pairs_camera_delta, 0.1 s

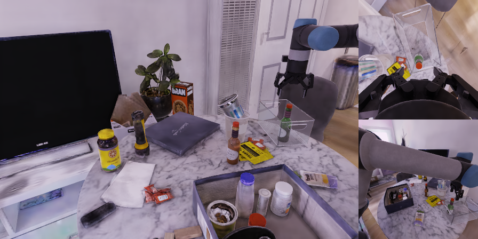R 479 -102 980, 3 90 44, 98 6 -19, 85. Camera 582, -3 -90 -44

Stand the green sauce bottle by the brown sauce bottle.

position x=+1 y=+11 z=+3 rotation rx=+0.0 ry=+0.2 rz=-0.5 grip=-37
